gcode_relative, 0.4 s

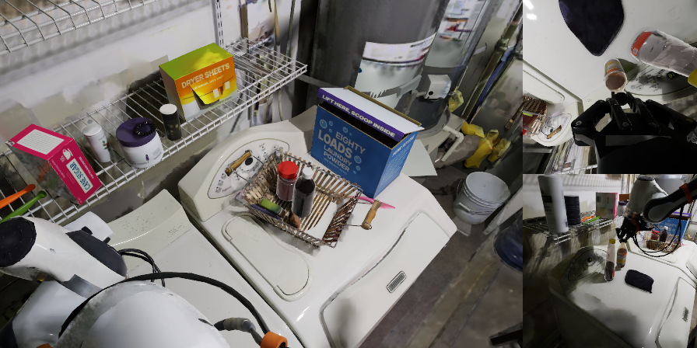R 630 26 197, 29 -17 -94, 58 82 3, 30. Camera 138 -9 908, 48 -45 -75, -68 -73 0

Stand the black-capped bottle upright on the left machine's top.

G91 G1 X0.1 Y0.0 Z-10.3 A0.0 B0.0 C0.0 S0.4
